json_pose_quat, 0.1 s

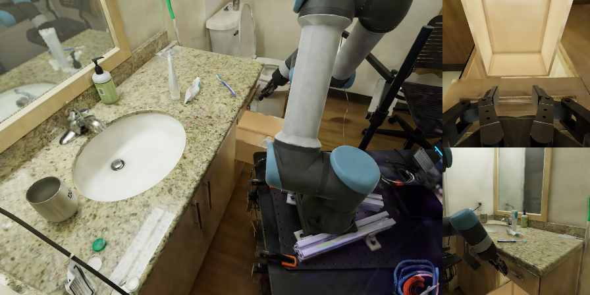R 610 111 -64, 21 48 -85, -92 39 -1, 46. Camera -353 322 618, 67 -1 -74, -1 -100 0
{"arm": {"position": [0.610, 0.111, -0.064], "rotation": [0.230, -0.532, 0.802, 0.149], "gripper": 0.046}}

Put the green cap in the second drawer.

{"arm": {"position": [0.607, 0.107, -0.060], "rotation": [0.230, -0.531, 0.802, 0.151]}}
